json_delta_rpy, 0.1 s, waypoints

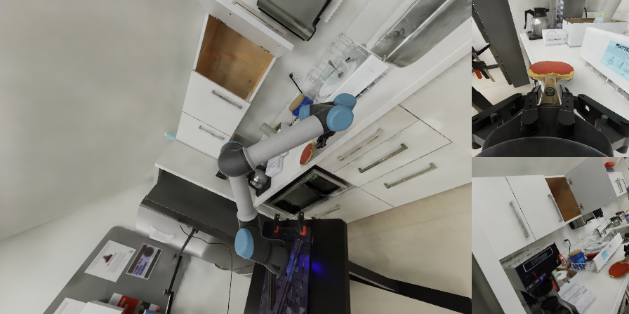R 576 -251 66, 10 88 -47, 99 -12 0, 35. Camera -50 -759 571, 51 85 -16, 31 -36 -88

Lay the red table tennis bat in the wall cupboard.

{"arm": {"position": {"x": -0.8, "y": 1.9, "z": 88.7}, "rotation": {"roll": 0.0, "pitch": 0.1, "yaw": -10.0}, "grip": 0.00}}
